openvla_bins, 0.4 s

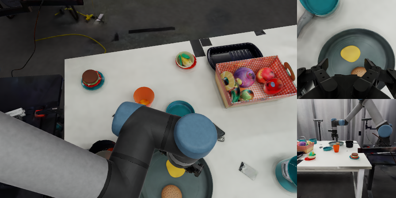R 84 192 595, 0 45 89, 81 52 -26, 85. Camera 708, 0 -45 -89

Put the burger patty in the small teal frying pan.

127 125 129 128 128 127 254
